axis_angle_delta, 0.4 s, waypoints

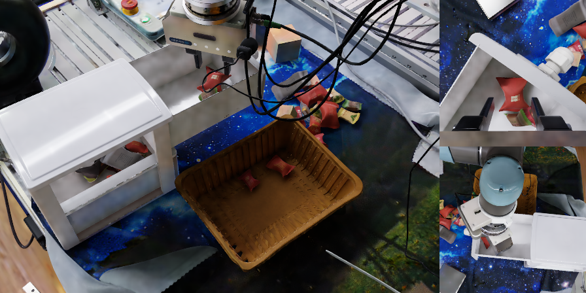R 598 11 162, 6 -12 -99, -87 -50 1, 48. Camera 123 411 724, 46 -40 -79, -65 -76 1

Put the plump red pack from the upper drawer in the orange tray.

position: -0.1 -0.1 -3.5; rotation: -0.33 0.30 0.89 0.2; gripper: 4.9
